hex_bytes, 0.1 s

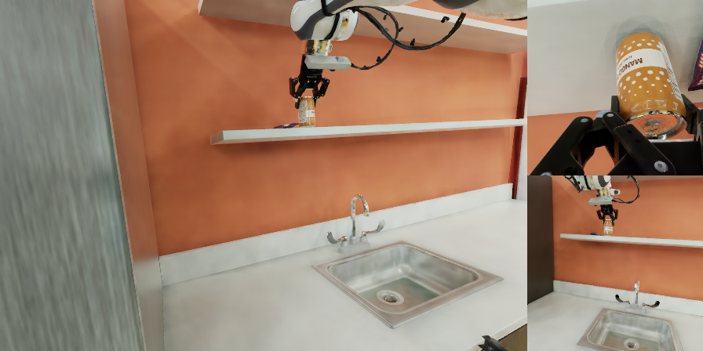R 154 -113 926, -13 88 45, -96 0 -28, 58. Camera 591, -1 13 99, 100 6 0

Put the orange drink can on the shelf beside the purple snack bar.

800800800800800800CA9
